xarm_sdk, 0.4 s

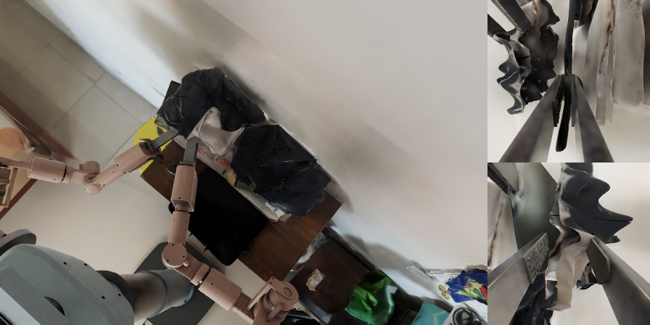R 491 103 305, 84 53 -8, 8 4 100, 48. L 493 196 213, 89 -34 30, 34 5 -94, 9. Camera 312 -228 1608, 17 14 -98, 63 -78 0
right.set_servo_cartesian([491.1, 102.8, 304.6, 94.9, -0.5, 122.3])
right.set_gripper_position(498)
left.set_servo_cartesian([493.2, 195.6, 213.3, -72.0, 9.4, -108.1])
left.set_gripper_position(94)

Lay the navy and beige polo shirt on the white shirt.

right.set_servo_cartesian([491.1, 102.8, 304.5, 94.9, -0.5, 122.3])
right.set_gripper_position(66)
left.set_servo_cartesian([496.1, 196.8, 191.4, -72.4, 9.7, -108.2])
left.set_gripper_position(0)
